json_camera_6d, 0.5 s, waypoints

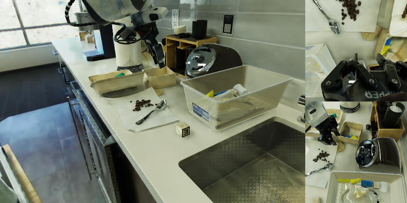R 27 -153 818, 33 78 53, -33 -43 84, 54. Camera 377, -6 -89 -45
{"arm": {"position": [0.027, -0.153, 0.818], "rotation": [-0.887, 0.447, -0.115, -0.326, -0.429, 0.842], "gripper": 0.054}}

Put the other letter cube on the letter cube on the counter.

{"arm": {"position": [0.048, -0.186, 0.955], "rotation": [-0.918, 0.395, 0.029, -0.166, -0.450, 0.877], "gripper": 0.055}}
